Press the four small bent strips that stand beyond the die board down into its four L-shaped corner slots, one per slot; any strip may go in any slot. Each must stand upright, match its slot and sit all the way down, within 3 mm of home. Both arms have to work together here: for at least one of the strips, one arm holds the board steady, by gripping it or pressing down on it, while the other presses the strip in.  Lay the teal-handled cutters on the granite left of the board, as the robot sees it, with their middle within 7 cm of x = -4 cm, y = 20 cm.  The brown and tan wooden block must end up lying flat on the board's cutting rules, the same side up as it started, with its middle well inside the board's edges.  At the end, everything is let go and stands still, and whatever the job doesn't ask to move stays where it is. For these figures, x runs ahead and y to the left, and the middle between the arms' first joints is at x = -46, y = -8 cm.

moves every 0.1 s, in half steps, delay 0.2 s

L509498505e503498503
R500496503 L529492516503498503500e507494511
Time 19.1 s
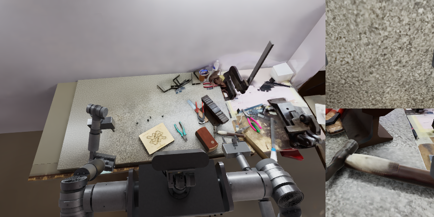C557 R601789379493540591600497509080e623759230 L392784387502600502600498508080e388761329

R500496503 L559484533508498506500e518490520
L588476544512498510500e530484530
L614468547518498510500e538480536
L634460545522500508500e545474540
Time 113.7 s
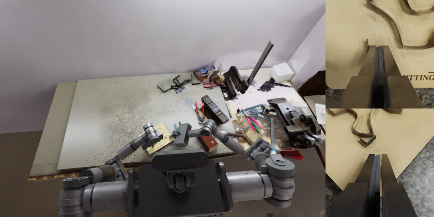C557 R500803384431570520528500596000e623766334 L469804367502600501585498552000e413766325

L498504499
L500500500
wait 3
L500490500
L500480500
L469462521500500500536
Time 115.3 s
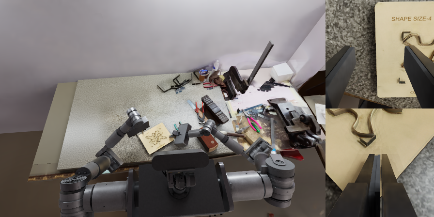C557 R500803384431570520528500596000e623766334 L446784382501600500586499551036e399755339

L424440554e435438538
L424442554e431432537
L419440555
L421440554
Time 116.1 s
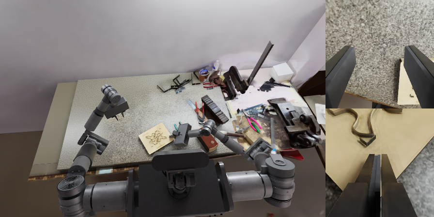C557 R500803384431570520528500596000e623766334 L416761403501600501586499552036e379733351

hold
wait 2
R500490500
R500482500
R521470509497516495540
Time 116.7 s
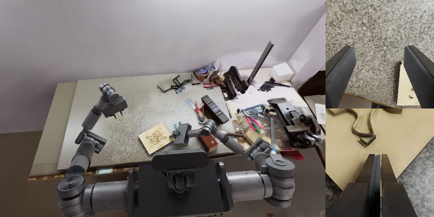C557 R500803384431570520528500596000e623766334 L414760404501600501585499552036e377731352

R543462520492530491540
R548456524492532491540
R548458524493534489525
R524474515498518496512
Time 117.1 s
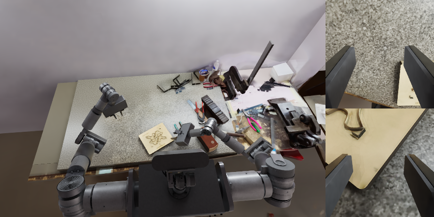C557 R507798385439575525542504591046e623765336 L414760404501600501585499552036e377731352

R503490503
hold
hold
hold
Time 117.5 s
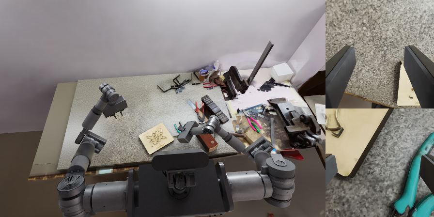C557 R512794388445578531552503585064e622764338 L414760404501600501585499552036e377731352

R502502501497504497500e493498505
R509510505494514492500e483498512
R518516510487526487500e470496517
R521516512486536486500e458494523
R525512513487544484500e454492524
R528504513490546484500e450490526
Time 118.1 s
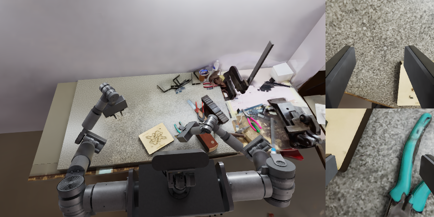C557 R515796389453582531562505578064e620763339 L414760404501600501585499552036e377731352

R527498512493544486500e453490523
R520494511496536489500e462492518
R512494505498522493500e474494512
R500494503501506498500e491498505
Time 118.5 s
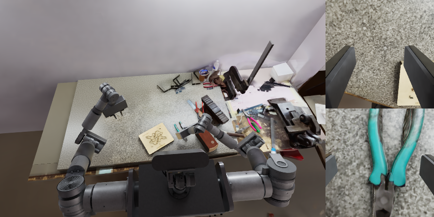C557 R523798392478590537587502548064e610762344 L414760404501600501585499552036e377731352

hold
hold
hold
hold
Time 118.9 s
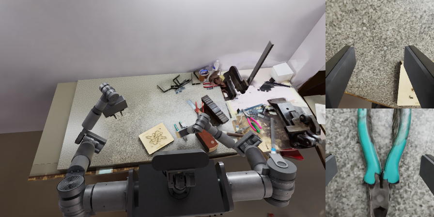C557 R524798393482591538590500543064e607761345 L414760404501600501585499552036e377731352

R502524501e508506491
R506568505500498500500e523516475
R513580500e527518473
R511544496e516510484
R505512497
hold
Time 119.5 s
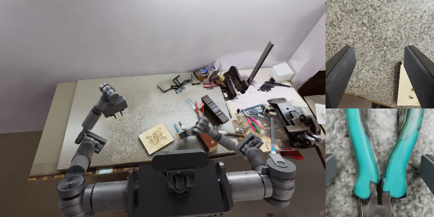C557 R524808393481590538590500544064e610763342 L414760404501600501585499552036e377731352

hold
hold
R500500500500498500466
R502500501500498500466
R503502500498500499481
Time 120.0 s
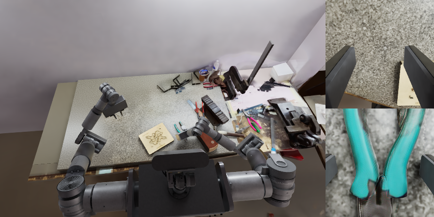C557 R524808393481590538590500544057e611764342 L414760404501600501585499552036e377731352

R501500498500500500481
R500500500499500502481
R500456500
R500410500
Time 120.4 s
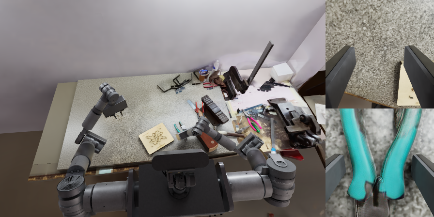C557 R524808394481590538590500545051e611763342 L414760404501600501585499552036e377731352

R457410498508486506490
R418428492515470513490
R410440483514466514490
R410442483513468513490
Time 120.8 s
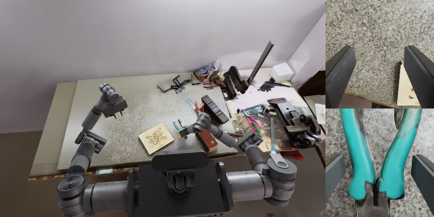C557 R520795393477589538586501550051e608760347 L414760404501600501585499552036e377731352

R410438483513468513490
R412440482513468513490
R448466491508482506490e474502500
R488490498e486508491
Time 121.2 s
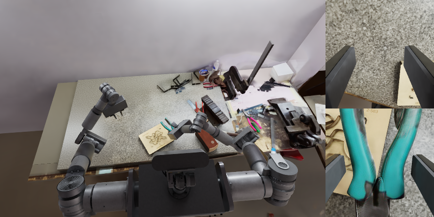C557 R503784389461583539573503568051e603757350 L414760404501600501585499552036e377731352

R497498497
hold
hold
hold
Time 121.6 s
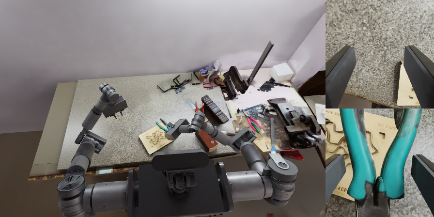C557 R496779388455581538566502575051e599757350 L414760404501600501585499552036e377731352

R489502501500498503490e495504496
R457510501499496504490e475506492
R419520498499492507490e448508488
R384530493501488508490e424510479
R362540485502486507490e408510471
R348544473502484507490e396506463
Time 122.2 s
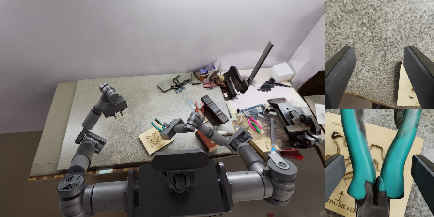C557 R484782389449578537563505577051e592758348 L414760404501600501585499552036e377731352

R347546462503482505490e393502456
R353546452506482505490e397498452
R365540443506484505490e407494452
R390534445506486502490e422492456
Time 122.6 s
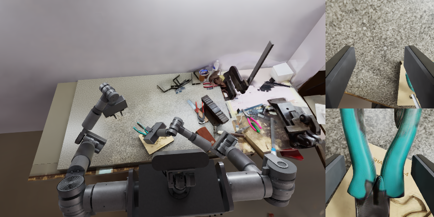C557 R453791385441574533553504584051e572759341 L414760404501600501585499552036e377731352

R418524455507488501490e440492463
R450514469504492501490e465494476
R481506485e486498491
R495502496
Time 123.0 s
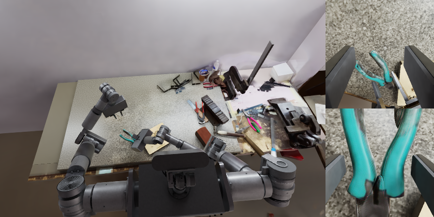C557 R434797377437571532546501589050e558758333 L414760404501600501585499552036e377731352

hold
hold
hold
hold
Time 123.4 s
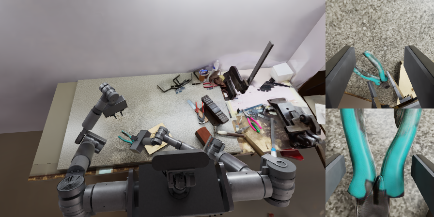C557 R432798375437571531545501590050e556758332 L414760404501600501585499552036e377731352

hold
R500508500
R500518500
R503524500
R503524500
R502518501498500499505
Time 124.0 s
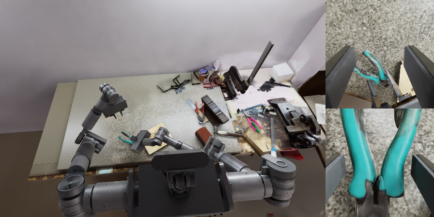C557 R431800375436571531544500590050e556758331 L414760404501600501585499552036e377731352

R500512500
R500508500
R502510501
R500510500e497506487
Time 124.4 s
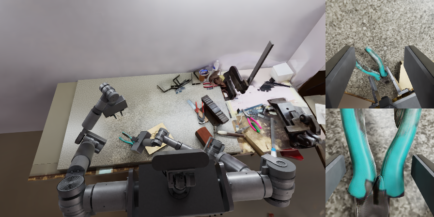C557 R432803375437571531544500590051e556759330 L414760404501600501585499552036e377731352

R500510500e497506485
R500510497
R501510498
R503510500
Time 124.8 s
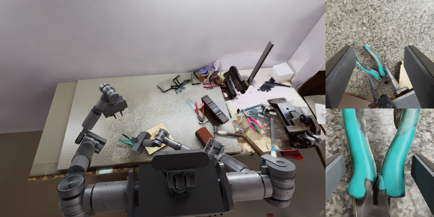C557 R431805375437571531544500590051e556760329 L414760404501600501585499552036e377731352

R502510501
R500510500
R500510500
R502506501500500500514
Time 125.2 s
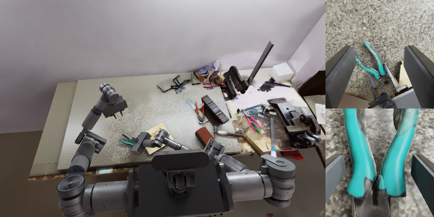C557 R431806375436571531544501590051e556760328 L414760404501600501585499552036e377731352

R500504500500500500511
R500502500
hold
hold
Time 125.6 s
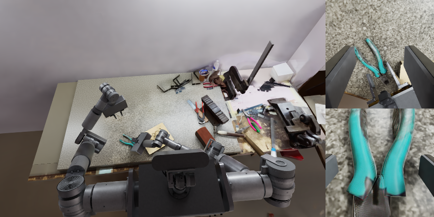C557 R431808375436571531544501590062e556760328 L414760404501600501585499552036e377731352

hold
R502476501
R500450500
R534444502497506497518
R569444505493512496518
R581446505491514498505
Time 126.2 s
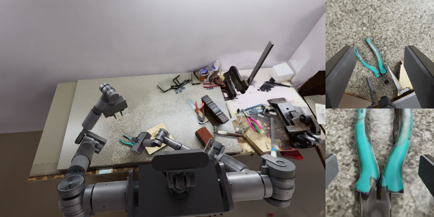C557 R432804374437571530544501590062e556760329 L414760404501600501585499552036e377731352

R585452507491514495500
R582448508493512496500e544500534
R580446509493512496500e542494540
R585446510494512495500
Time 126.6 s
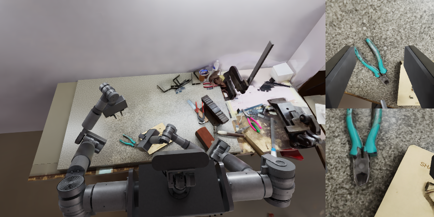C557 R447792374442575531552505585080e563762331 L414760404501600501585499552036e377731352

R583448509493514496500
R580446506493514496500
R580446506491514495500e528482539
R579444508493514496500e528478541
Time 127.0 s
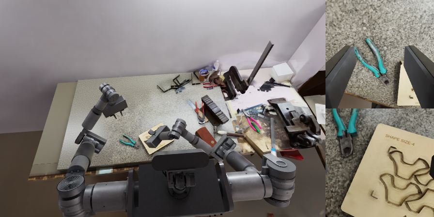C557 R467780375449580531561509579080e572761338 L414760404501600501585499552036e377731352

R581444512493512496500
R580446509491512495500
R579446508493514496500
R545468506496508499500
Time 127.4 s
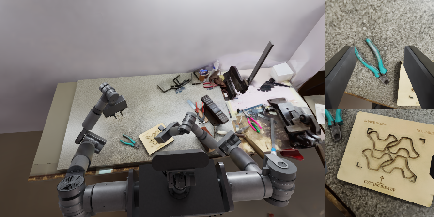C557 R484769375455584530569512571080e577758344 L414760404501600501585499552036e377731352

R511490506
hold
hold
hold
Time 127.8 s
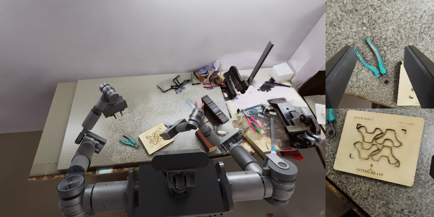C557 R492763376457585529573513567080e580756348 L414760404501600501585499552036e377731352

R521508507500502500500e520504504
R572524523496508499500e572508510
R630542540493514496500e626510513
R662546543492516494500e656506509
R655540532492516494500e648498500
R612526522494512495500e603496494
